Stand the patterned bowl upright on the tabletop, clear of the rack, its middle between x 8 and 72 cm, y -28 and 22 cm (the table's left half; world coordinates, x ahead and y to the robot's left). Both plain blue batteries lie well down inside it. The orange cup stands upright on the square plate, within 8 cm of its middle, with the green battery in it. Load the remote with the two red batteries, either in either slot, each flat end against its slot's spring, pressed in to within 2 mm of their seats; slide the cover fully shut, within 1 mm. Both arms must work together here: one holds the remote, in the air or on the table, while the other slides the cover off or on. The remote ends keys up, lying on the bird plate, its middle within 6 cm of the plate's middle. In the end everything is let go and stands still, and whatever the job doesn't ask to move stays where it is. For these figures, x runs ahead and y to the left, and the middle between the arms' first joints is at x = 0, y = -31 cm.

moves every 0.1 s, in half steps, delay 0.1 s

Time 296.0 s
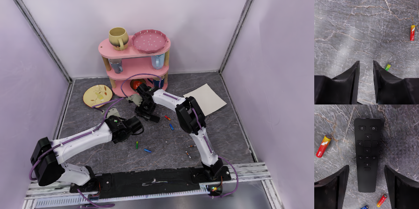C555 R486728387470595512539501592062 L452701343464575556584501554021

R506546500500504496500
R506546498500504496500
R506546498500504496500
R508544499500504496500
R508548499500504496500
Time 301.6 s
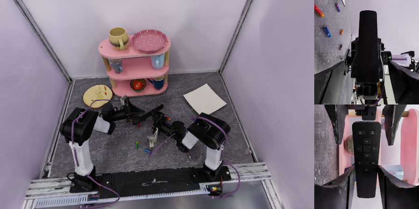C555 R492698374419500558500400501038 L483698370596502527501400503073

R500510500 L500500496
R500508500
R502508500
R502508500
R500508500
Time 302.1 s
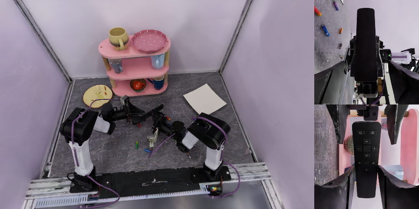C555 R492698374419501558500400501038 L483698369597501525501400501073

R500506502
R500504502
hold
hold
hold
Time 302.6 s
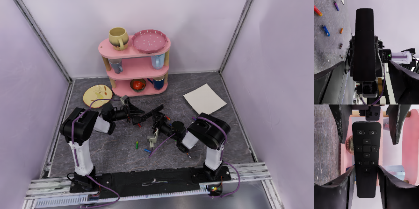C555 R492699373419502558499400502038 L483698369597501525501400501073

hold
L504504498498496500482
L508510497498494500482
L508510497498494500487
L508508495
L506504494
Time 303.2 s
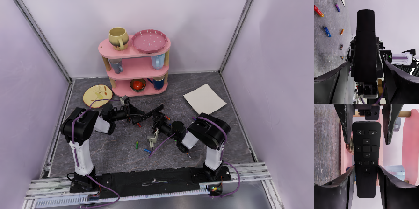C555 R492699373419502558499400502038 L483699370596501527501400502056

L506502494
L507500492500498498460
L507502492500498498460
L507502492498500498460
L506500494498500500463
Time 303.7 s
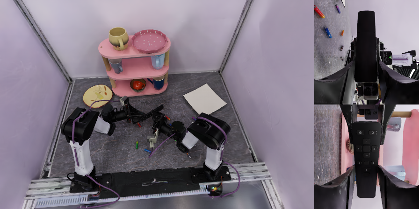C555 R492700373418503558498400502038 L483699370596501529500400502038

R500496502 L506500494498502500463
R500496502 L504498494498502500463
R500496500 L504500494
R500496500 L504500494
R500496500 L504500496
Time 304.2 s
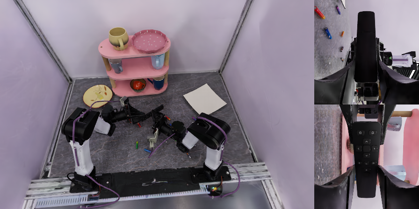C555 R492700374419503558498400502038 L484700370595501530500400502038

R498496500 L502500496
R498496500 L502498496
R498496500 L502498496
R498496500 L502500496
R498496500 L502500496
R498496500502500502524 L502500496
R498496500502500502524 L502500496
R498496500502500502523 L502500496
L494498504
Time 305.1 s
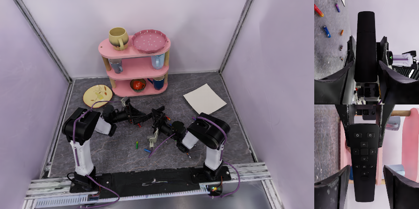C555 R493698374419500559500400501061 L486700367597501526500400503038

R498506500 L485498513
R498508500 L483498515502494500490
R498506500 L485496513502494500490
R525506482 L491496509
R553506464 L498496502
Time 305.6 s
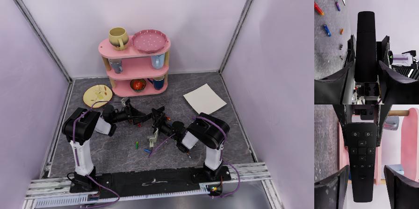C555 R493699374419500559500400501061 L484700369596501528500400504038

R578506446 L502496500
R593494437 L502496500
R565478463475506510500 L503496490523486512490
R535478487445510514500 L503496482540474523490
R508488505416516518500 L504500474557464538490
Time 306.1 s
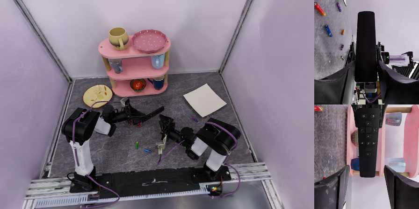C555 R503696364419502558503400508061 L484701367595504532504400501038

R503526514393522510500 L506498478569462547490
R501578518376526501500 L505516486570462557490
R507614513366530492500 L498536494564460563490
R516614505366538494500 L494554498559460570490
R520594501372544497500 L492562497557462574490
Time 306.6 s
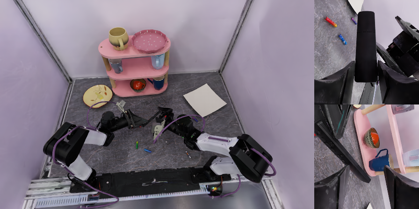C555 R499692368422524558519421559061 L486700360585513552534412466038

R522582502380552499500 L488564497556466578490
R522576500384556500500 L486564497556470580490
R526572498388564500500 L482566497556474584490
R528568496390568500500 L478564500556474584490
R526562496396572498500 L476560504552476582490
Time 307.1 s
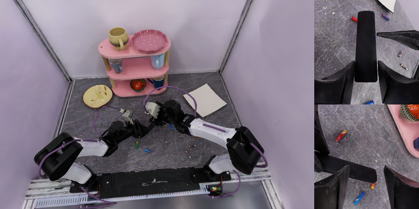C555 R496699371435557551543472586061 L488712355569529567570450449037

R527558494400576497500 L473556506551478578490
R527556492404580493496 L473558510543480567490
R529554490408584491500 L473562510536482559490
R531552490413588488500 L477548514527484538490
R533552490417592486500 L483530517522488522490
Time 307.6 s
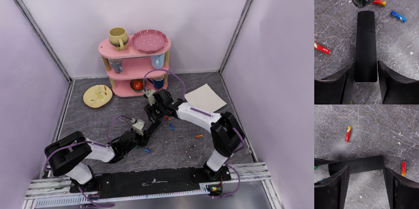C555 R494706373453580537576516563058 L485724353552538577584494446038

R533550490421594482500 L489518517518490507490
R533550488423596478500 L491524511512492503490
R533548488428600473500 L496518506508494501490
R533548488432602469500 L496514502506496500490
R537546485440596466500 L494514498
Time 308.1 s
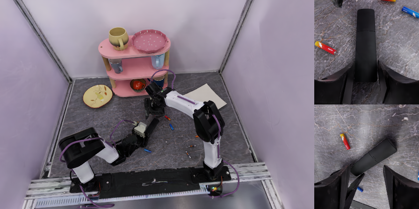C555 R491714376473594519596526506058 L485726355549533581586498449038

R541544483446592464500 L494514498
R543540481453584462500 L494514498500498506490
R543536485457580461500 L494514496500498506490
R545526483466558467500 L492514495500498506490
R549514482476538472500 L492514495
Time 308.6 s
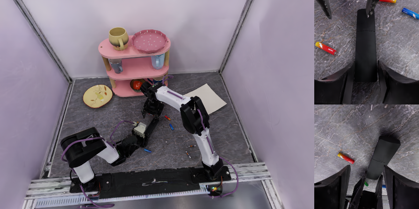C555 R489722378490599504589511456058 L485726355548532582586499450038

R552504478484520477500 L494514496
R547496481487512481500 L494514498
R543496485491506483500 L494512498496500504490
R541498487491504483500 L494512496496500504490
R537498489493502485500 L494514496496500504490
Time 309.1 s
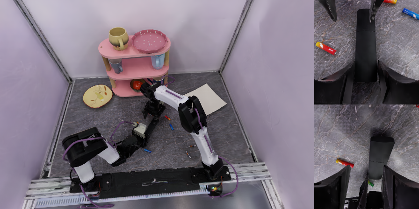C555 R492723376495600500586504448058 L485726355548531582587499450038

R529498488495500490500 L494512496496500504490
R519500489495500492500 L494512496496500504490
R509500491 L494512496496500504490
R505500492 L494512496496500504490
L494512496
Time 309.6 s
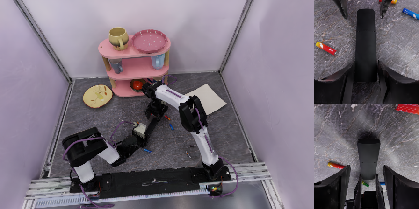C555 R496722375500600497585498448058 L485726355548531582587499450038

L496512496
R496500502 L496512496
R496500502 L496512496
R496500502 L496512496
L496512496
L496512496
L494512496
R502514502502500502500 L496512496
R504524504 L496512496
R506528504 L496512496
R506532500500500502494 L494512496
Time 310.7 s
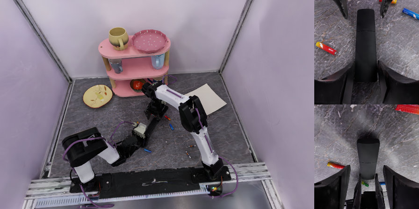C555 R495723375500600497585499447058 L485726355548531582587499450038

R506532500500500502494 L494512496
R506532500 L494512496
R504532498 L494512496
R504532498 L494512496
R504532496 L496512496
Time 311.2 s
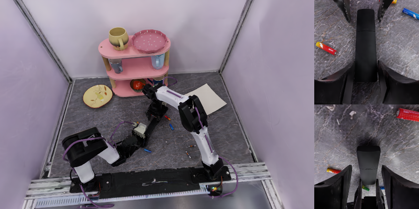C555 R496726376499600498585500447052 L485726355548531582587499450038

R504528494 L496512496
R506524494 L496512496
R507522492 L494512496
R507520492 L496512496
R507520492 L496512496
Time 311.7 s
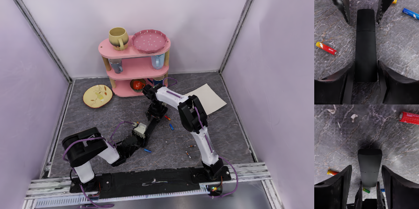C555 R495727376499600499585501447052 L485726355548531582587499450037

R507518490 L496512496
R507516492 L496512496
R502510496 L494512496
L494512496
L494512496
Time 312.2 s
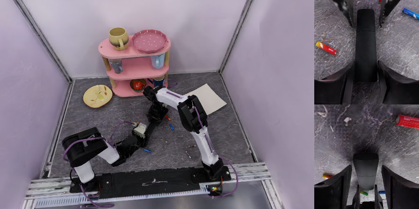C555 R497730375500600497585499447052 L485726355548531582587499450037

L496512496
L496512496
R500498498498500500460 L496510496
R500498498500500500460 L496510496
R500500498500500500460 L496510496
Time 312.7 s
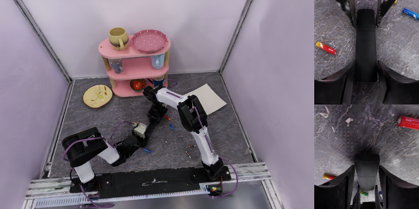C555 R497730375499600497585499448038 L485726355548531582587499450037

R498498500500500502463 L496510496
R498498498500500500463 L496508498
R500498498500500500463 L496510498
R505498508 L496510496
R511498517 L498508496
R512500523 L498510496
R516498529 L496510496
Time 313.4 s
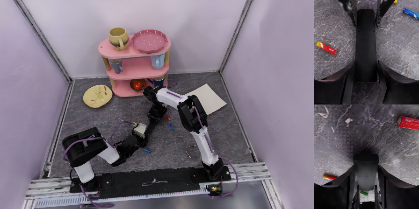C555 R497730375498600496585499448038 L485726355548531582587500450037

R518496533 L498508496
R519494537 L496510496
R523492544506500496490 L496508496
R527492548508502495490 L496508496
R527492548510502495490 L496510496
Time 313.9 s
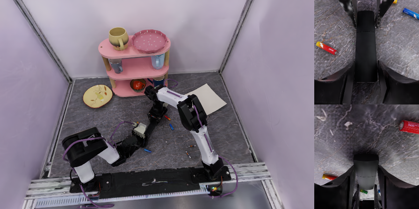C555 R496731375496600492586499449038 L485726355547531582587499450037

R529492548513502493490 L498508496
R527492548515504493490 L498508496
R527492548515504493490 L498510496
R527492548515504493490 L496508496
R527492548515504493490 L496508498
R527492548515504493490 L496508496
R527492548515504493490 L496510496
R527492548515504493490 L498508496
R519492536515504493490 L496508496
R512490523515504493490 L496510496
R505492510515504493490 L496510496
R498492498515504493490 L498508496
R500492498515504491490 L498510496
R504492502513504491490 L498508496
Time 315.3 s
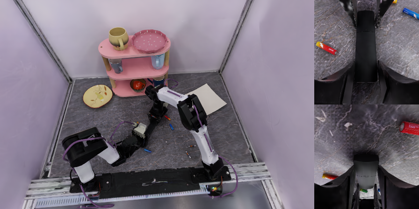C555 R497731375495600492585500448038 L485726355548531582586500450037

R502492504513502491515 L498508496
R502492504511502493515 L498508496
R502492504511502493514 L498508498
R500488504510502495500 L496508498
R496486504508502497500 L496508498
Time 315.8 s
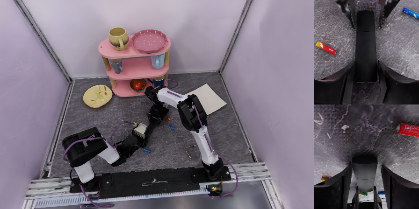C555 R497732376499600495585498447051 L485726355548531582586500450037

R496484504506500500500 L498508496
R496486504 L498508496
R498470504 L498508498
R498456504 L496508498
R498460502 L496508498
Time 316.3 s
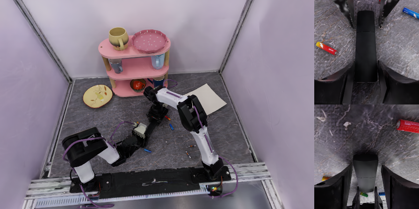C555 R497730376499600497585499447051 L485726355548531582586500450037

R500468502 L498508496
R500484502 L498508496
R500496502 L498508498
R498500502 L496508498
R498506502 L496508498
R498510502 L498508496
R498514502 L498508496
R500514500 L498508496
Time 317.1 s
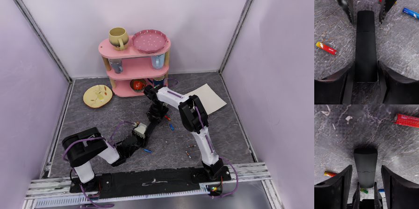C555 R497728376499600498585500447051 L485726355548531582586500450038

R500514500 L496508498
R502512498 L496508498
R500510500 L496508498
R502510498 L498508496
R502510498 L498508496
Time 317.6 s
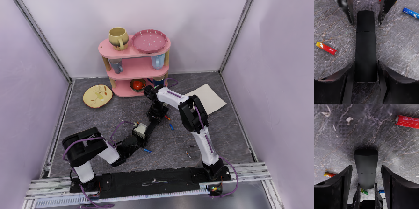C555 R497729376498600498585500447051 L485726355548531582586500450038

R500508498 L498506496
R502508498 L496508498
R502508498 L496508498
R502508498 L496508498
R502508498 L498508496
R502508498 L498508496
R502508498 L498508496
R500508498 L496508498
R500508498 L496508498
R500506498 L496508498
R500504500 L498508496
L498508496
L498508496
L496508498
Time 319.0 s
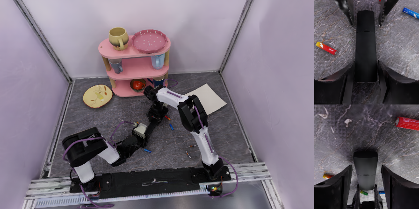C555 R497730376499600497585499447051 L485726355548531582586500450038

R500498500500500500460 L496508498
R500498500500500500460 L496508498
R500498500500500500460 L498508496
R500498502500500500463 L498508496
R500498502502500500463 L498506496
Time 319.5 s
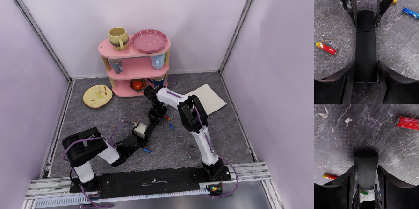C555 R497730376499600497585500447037 L485726355548531582586500450038

R498498502502500500463 L498506496
R503498510 L498508498
R511498519 L498508498
R514498525 L496508498
R514498529 L498508498
R516498533 L498506498
R519498537 L498506498
R523498540506502496490 L498508496
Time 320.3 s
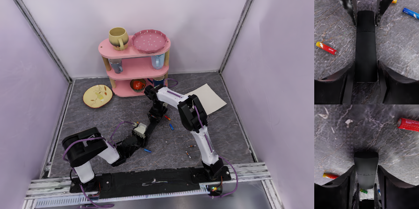C555 R497730376497600494586499449037 L485726355548531582587500450038

R527498544506502494490 L498508496
R527498544508504495490 L496508498
R527498544510504495490 L496508498
R527498542513504493490 L496508498
R521498536511502493490 L498508496
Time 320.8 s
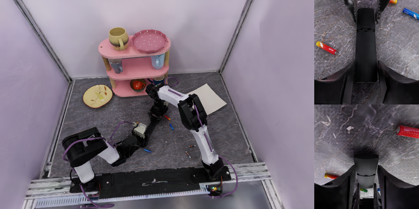C555 R499730379495600493585500448037 L485726355548531582587499450038

R512498525511500493490 L496508498
R509498521509500493490 L496508498
R509498517508502495490 L496508498
R507500513506502496490 L496506498
R504500506 L496508498
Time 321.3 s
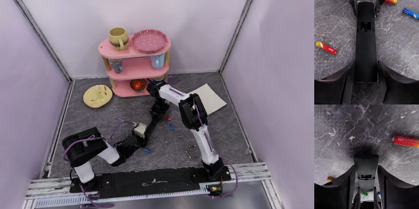C555 R500729381498600496585500448037 L485726355548531582587499450038

R504500506 L496508498
R504474504 L496506498
R504446504 L496506498
R507434521 L496508498
R504430526 L496508498
R511454537492500501490 L496506498
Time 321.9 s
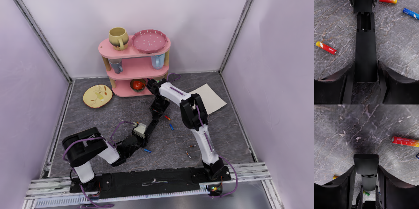C555 R500722388498600504585504447037 L485726355548531582587499450038

R519488539486498499490 L496508498
R520520528482496497490 L496508498
R519534513482494497490 L496506498
R509536491484494499490 L496506498
R499532482488494501490 L496506498
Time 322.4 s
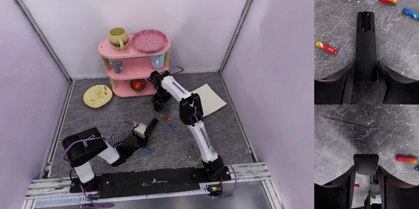C555 R504726399500600501584500445037 L485726355548531582587499450038

R492532477492494505490 L496508498
R490542477492496505490 L496506498
R488532477492496505490 L496506498
R483508487495496508490 L496506498
R483502487497498508490 L496506498
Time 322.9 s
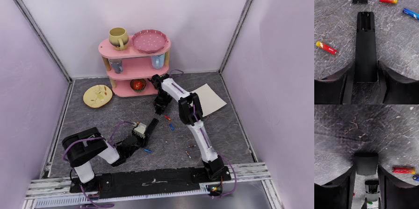C555 R506731397502600498584497446038 L485726355548531582587499450038

R483504487497498508490 L496506498
R483504487495498508490 L498506496
R483504487495498508490 L496508496
R483502487495498508514 L496506498
R485502487495498508513 L496506498
R485502487495498508512 L496506498
